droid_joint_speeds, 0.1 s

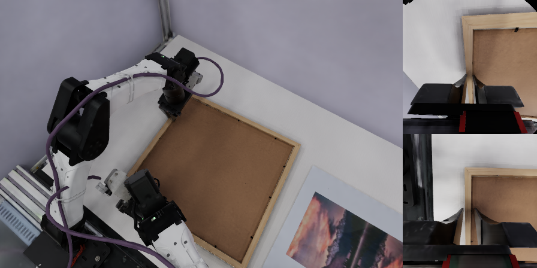R joints 68 128 95 -21 -13 -22, 169 207 28, -1 62 -79, 100 7 4, 31. L joints 0 129 104 -53 -5 -2, 448 320 26, 19 9 -98, 5 -99 -9, 16. Camera 137 -6 756, 37 26 -89, 57 -82 0

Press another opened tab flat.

[-0.03, -0.06, 0.00, -0.05, -0.04, -0.02, 0.64, -0.01, 0.00, 0.00, 0.00, 0.00, -0.01, 1.00]
